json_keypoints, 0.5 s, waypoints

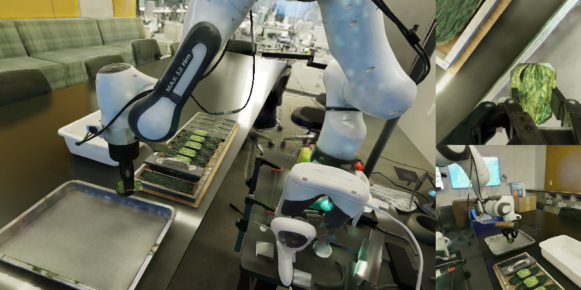R 520 287 98, 1 -4 -100, -71 70 -4, 39. Camera 123 716 586, 28 -82 -50, -92 -38 12
{"arm": {"points": [518.5, 292.6, 217.9, 540.8, 266.7, 99.2, 499.4, 307.9, 96.8]}}

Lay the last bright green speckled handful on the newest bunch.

{"arm": {"points": [493.8, 160.6, 221.1, 496.9, 150.4, 101.2, 493.1, 170.0, 101.1]}}
